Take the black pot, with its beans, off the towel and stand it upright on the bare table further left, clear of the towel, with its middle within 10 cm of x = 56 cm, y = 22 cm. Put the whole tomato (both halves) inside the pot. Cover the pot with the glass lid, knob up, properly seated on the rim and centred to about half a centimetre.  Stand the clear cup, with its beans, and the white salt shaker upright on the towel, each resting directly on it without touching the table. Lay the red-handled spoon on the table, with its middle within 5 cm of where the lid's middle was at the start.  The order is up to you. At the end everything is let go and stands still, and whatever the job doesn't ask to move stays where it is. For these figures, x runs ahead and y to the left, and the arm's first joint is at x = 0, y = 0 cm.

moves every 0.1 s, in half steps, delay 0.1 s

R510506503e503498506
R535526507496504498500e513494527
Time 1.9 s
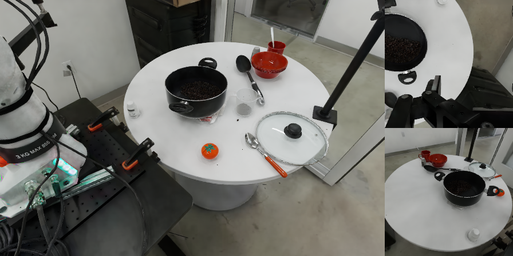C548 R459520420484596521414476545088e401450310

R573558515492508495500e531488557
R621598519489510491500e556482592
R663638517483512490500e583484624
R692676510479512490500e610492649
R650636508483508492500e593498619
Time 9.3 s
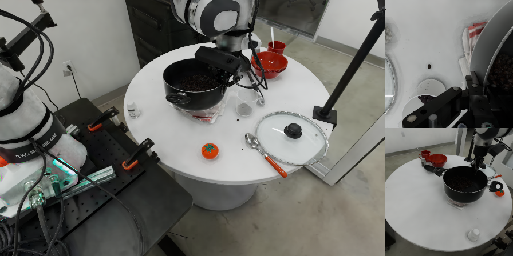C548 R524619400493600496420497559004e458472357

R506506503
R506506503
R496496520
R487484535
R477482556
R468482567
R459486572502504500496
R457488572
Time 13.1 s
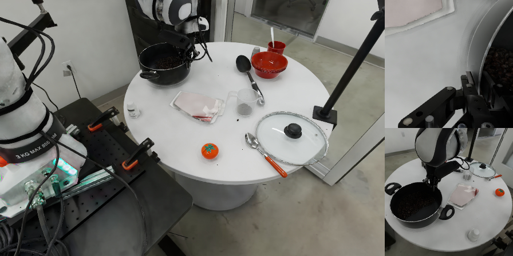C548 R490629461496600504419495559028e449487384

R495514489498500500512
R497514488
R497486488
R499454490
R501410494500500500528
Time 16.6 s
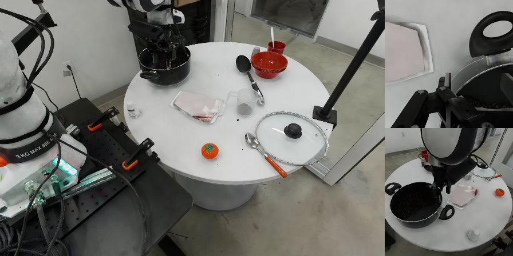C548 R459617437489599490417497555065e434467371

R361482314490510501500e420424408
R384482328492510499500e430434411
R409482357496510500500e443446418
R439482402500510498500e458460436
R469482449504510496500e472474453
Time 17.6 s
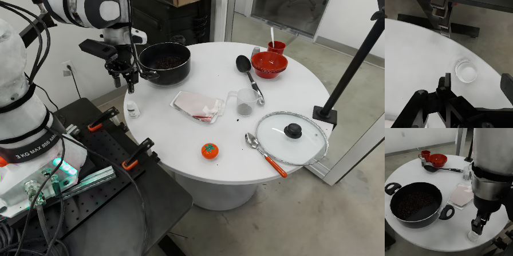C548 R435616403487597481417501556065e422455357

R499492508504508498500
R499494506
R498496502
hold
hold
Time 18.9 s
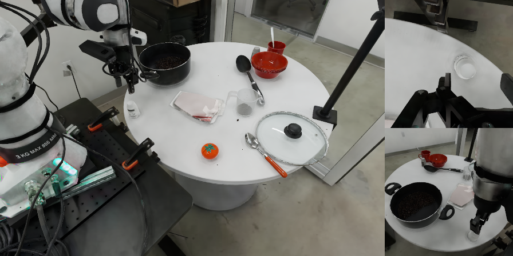C548 R436619404488598484420500561065e422457360

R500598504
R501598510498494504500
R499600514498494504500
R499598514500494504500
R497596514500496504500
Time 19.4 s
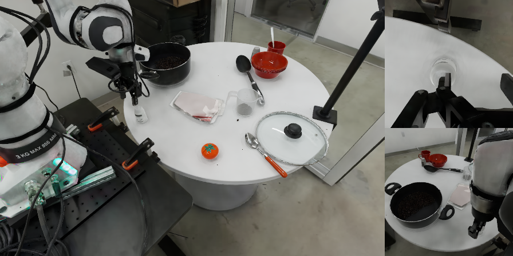C548 R436632403490598484421501561065e426463371

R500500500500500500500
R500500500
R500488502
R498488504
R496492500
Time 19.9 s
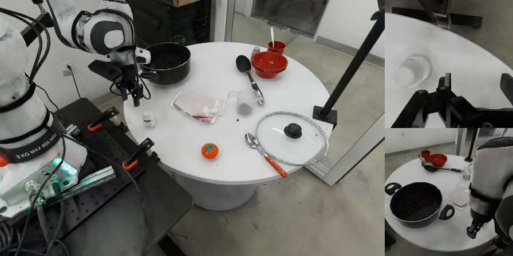C548 R437632404490598485421501561064e427465373

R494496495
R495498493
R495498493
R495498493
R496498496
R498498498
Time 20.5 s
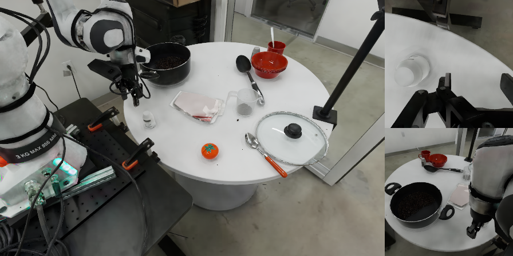C548 R436632403490598484421502561064e426464373

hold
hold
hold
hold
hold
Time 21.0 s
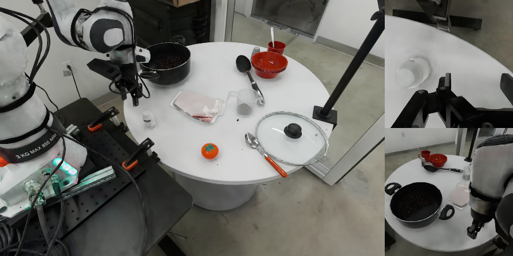C548 R436632403490598484421502561064e426463371

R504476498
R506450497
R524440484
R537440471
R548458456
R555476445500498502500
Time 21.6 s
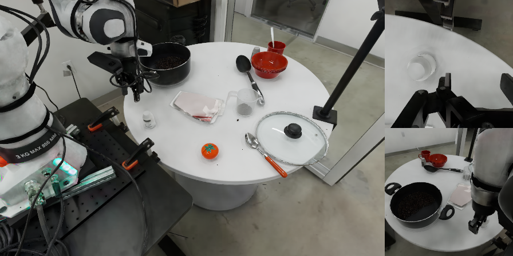C548 R441624402489598484421501562064e425460366

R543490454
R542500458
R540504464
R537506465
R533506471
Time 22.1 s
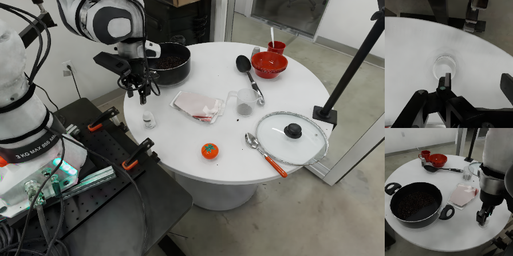C548 R448623395487598483421500562064e427458361

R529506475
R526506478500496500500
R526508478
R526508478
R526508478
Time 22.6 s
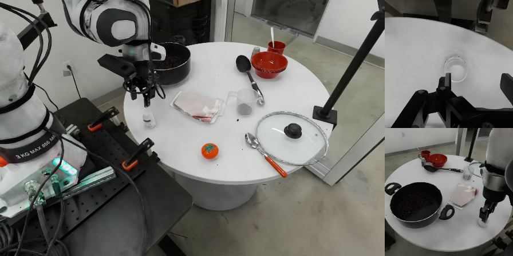C548 R451623392487598483421500561064e429458361

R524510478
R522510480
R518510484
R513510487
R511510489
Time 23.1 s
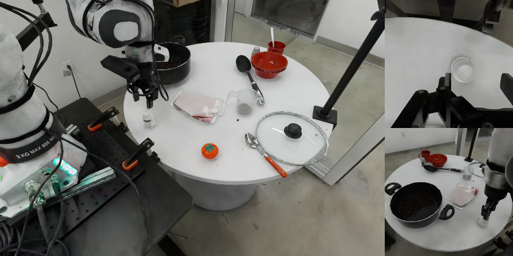C548 R453623391486598484421499562064e430458360

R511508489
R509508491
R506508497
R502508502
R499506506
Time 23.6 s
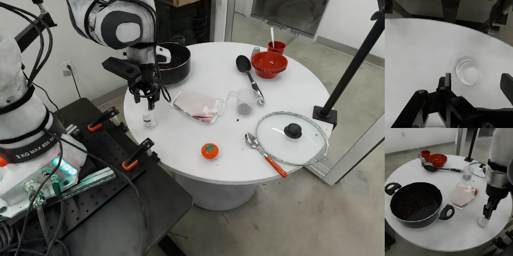C548 R454624389487598482420500560064e431458360

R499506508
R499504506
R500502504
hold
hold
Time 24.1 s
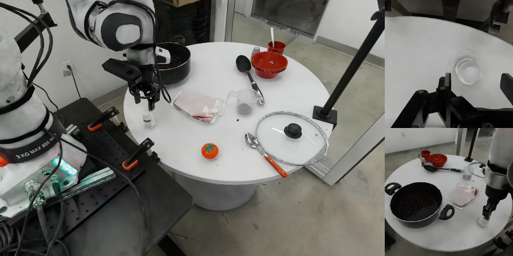C548 R454625389487598483420500560064e431459361

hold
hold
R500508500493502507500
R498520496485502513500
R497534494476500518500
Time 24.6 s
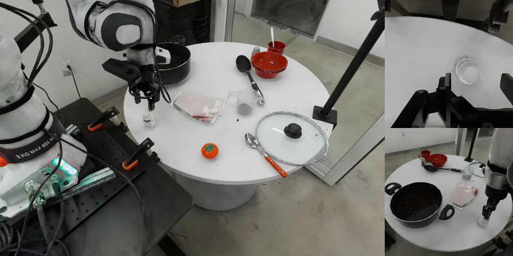C548 R454625389486597482421500561064e432460362

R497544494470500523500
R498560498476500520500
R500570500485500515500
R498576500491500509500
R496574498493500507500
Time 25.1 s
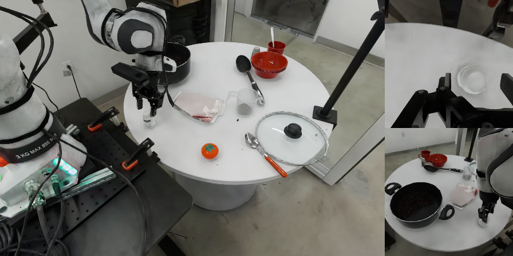C548 R454634388479593471421501561064e437467370

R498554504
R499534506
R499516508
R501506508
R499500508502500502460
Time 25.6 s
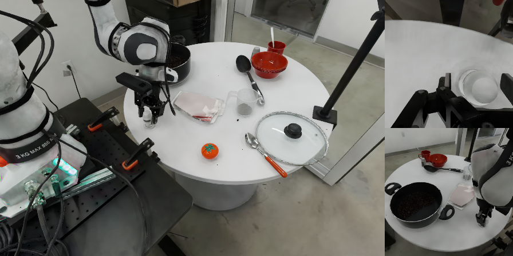C548 R454641387478592469421501561064e441473376

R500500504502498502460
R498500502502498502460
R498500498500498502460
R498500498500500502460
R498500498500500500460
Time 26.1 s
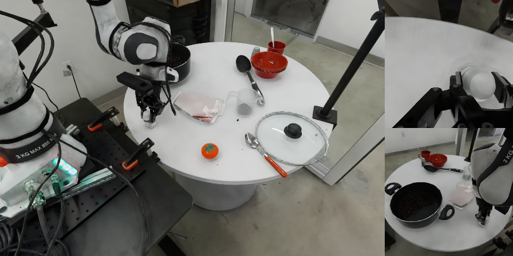C548 R454641388477593470421500561040e441473376

R498500498498500500460
R498500498498500500460
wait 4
R498484498
R498468498
R498444498
R500422498
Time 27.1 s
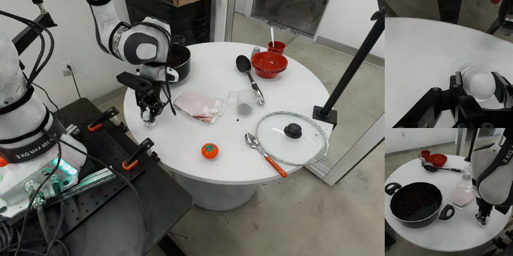C548 R453640388476592470421500561040e440472375

R504426498
R502438496
R501456490
R499470486
R500476484
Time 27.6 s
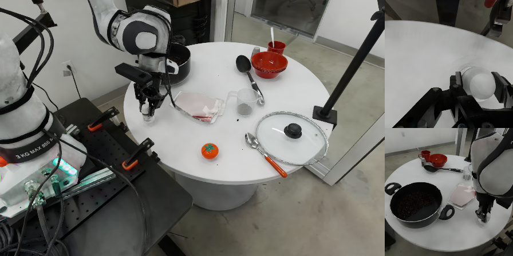C548 R453634390476592470421499561040e437467371

R501478486
R501478490
R500482496
R500488498
R500496500
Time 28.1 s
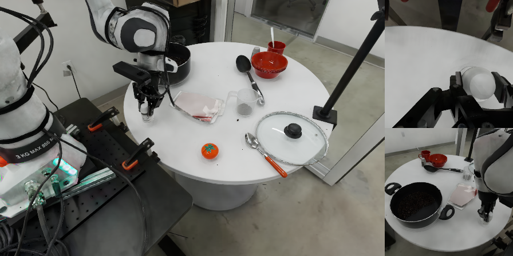C548 R453631388477592470421500561040e436466370

hold
R502504500
R502506500
R502506500
R502506500
R502506500
R502506500
R502506500
R502506502
R518504518
R535502535
R551498551498500502490
R560498562
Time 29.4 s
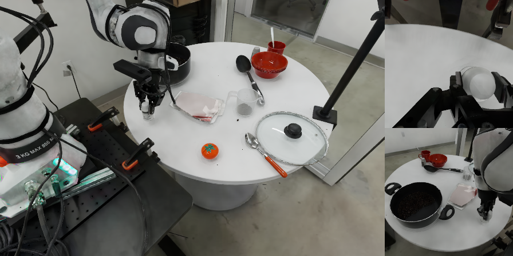C548 R456630391477593470421500561040e436466370

R564500564496500504490
R566502565
R566504565496500504490
R566506565496500504490
R566506565496500504490
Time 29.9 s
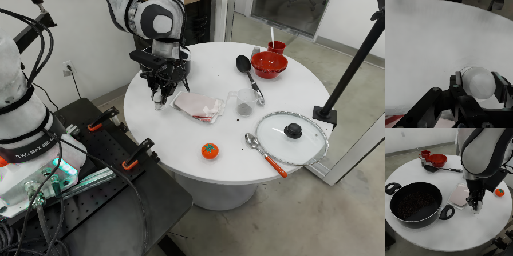C548 R467628402477592468421501561040e439470373

R566506565496500504490
R564508564495500506490
R564508564495500506490
R566514565495498506490
R566518565495498506490
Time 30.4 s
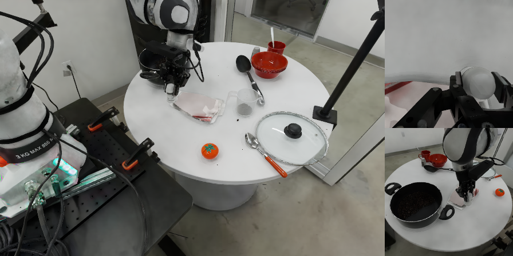C548 R478627412476591465421502561040e443476378

R562534562497498506490
R559546560
R542558546
R527564533
R514560521
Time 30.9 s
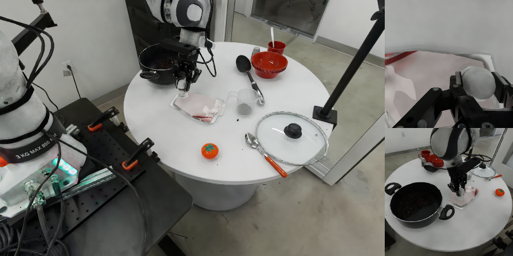C548 R487632420476590464421504561040e447485383

R505550515
R503534514503498506490
R501520514504500504490
R501512514506500505490
R501510514506500505490
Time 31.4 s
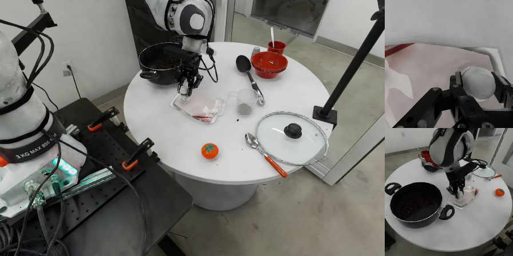C548 R488637421476589462421504561040e449490386

R499510512506500505522
R499510512504500504522
R497510512504500504522
R497508510504500504515
R495506506504500504506
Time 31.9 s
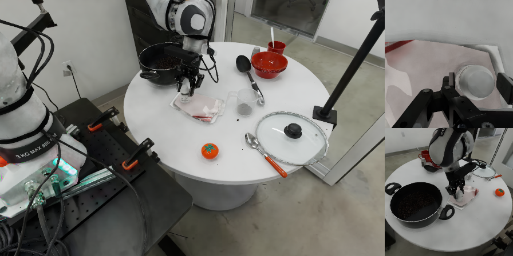C548 R488639422475590463420503560063e450491386

R498502504
R498468504
R498434504
R496390502500500500474
R492354497500500500474
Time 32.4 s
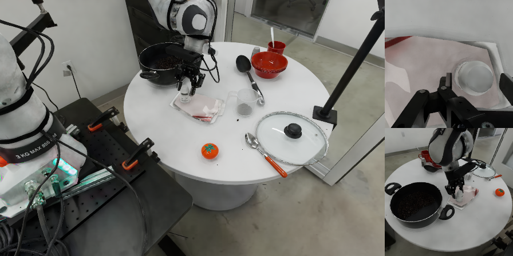C548 R489635423474590464420501560059e450489384

R491374491498500500477
R490410483498500500487
R486452475
R487480471
R489492471
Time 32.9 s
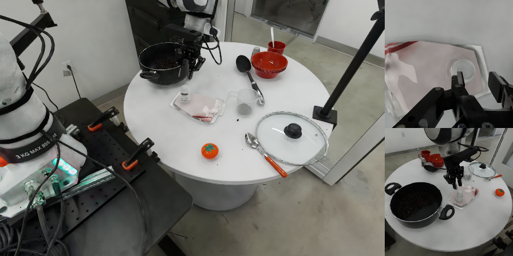C548 R489621426473590465421500561037e447482380

R490490475
R496488480
R499486488
R501486494
R500492500
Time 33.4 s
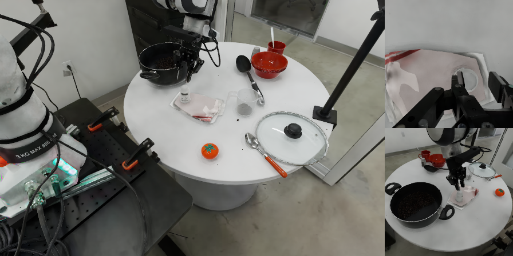C548 R488620422473589464421500561037e447480380

hold
hold
R504506500
R504506500
R504506502
